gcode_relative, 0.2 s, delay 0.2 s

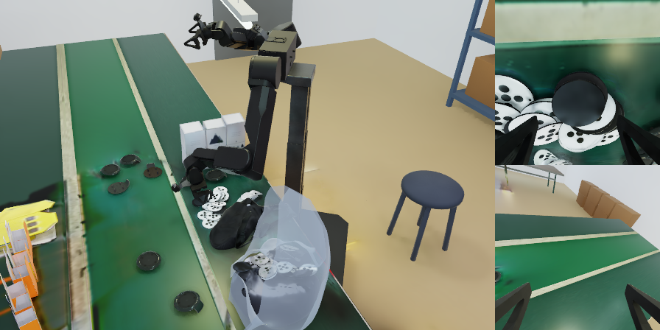R 581 -202 530, 96 0 -29, 9 -95 30, 99. L 352 364 45, -11 -16 -98, 56 -83 7, 84. Base. Camera -201 1735 1205, 20 -80 -56, -97 -25 0

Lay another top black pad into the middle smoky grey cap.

T1 G91 G1 X0.0 Y0.0 Z0.0 A0.0 B0.0 C0.0 S98.8
T2 G91 G1 X-1.5 Y0.0 Z-2.0 A0.0 B0.2 C0.1 S85.2
